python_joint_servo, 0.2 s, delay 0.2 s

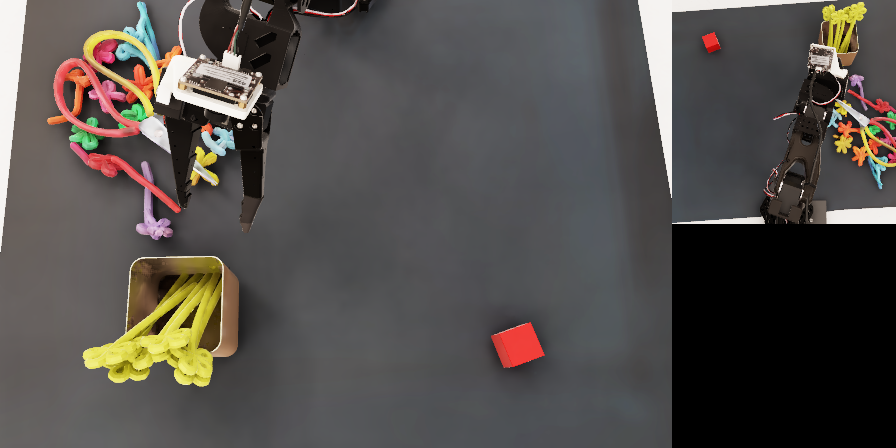R joints 19 -22 35 19 100, 265 -83 135, 81 -27 -53, -25 -96 12, 39. Camera 385 14 561, -24 -1 -97, -4 100 0
arm.servo_j([0.324, -0.382, 0.615, 0.331, 1.750])
arm.gripper.move(0.039)

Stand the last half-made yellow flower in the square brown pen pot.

arm.servo_j([0.314, -0.390, 0.619, 0.338, 1.738])
arm.gripper.move(0.040)
